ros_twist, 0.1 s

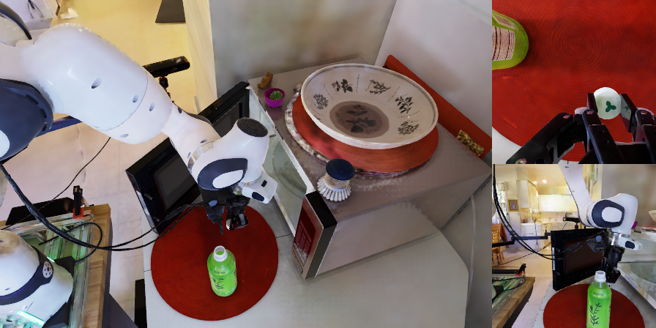R 495 64 88, -17 -2 -99, -8 100 -1, 30. Camera 414 -394 851, 17 64 -74, 97 -26 0

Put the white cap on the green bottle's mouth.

twist: {linear: {x: -0.032, y: -0.120, z: 0.258}, angular: {x: 0.00, y: 0.01, z: 0.79}}
gripper: {position: 0.000}
